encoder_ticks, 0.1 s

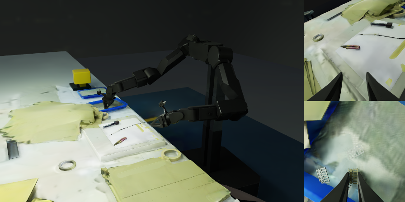R joints -53 10 24 -27 -37 -41 53, 622 -336 28, 26 -23 -94, -66 -75 0, 14. L joints 11 -46 -12 87 33 -30 -18, 485 314 149, 77 -48 -42, -60 -78 -20, 40. Camera 1006 1677 819, -33 -88 -34, -94 35 0
1449,2162,2315,1737,1633,1578,2646,14,2168,1526,1911,3038,2427,1705,1840,40

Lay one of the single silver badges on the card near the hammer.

1456,2172,2325,1695,1643,1557,2685,8,2168,1526,1911,3038,2427,1705,1840,41
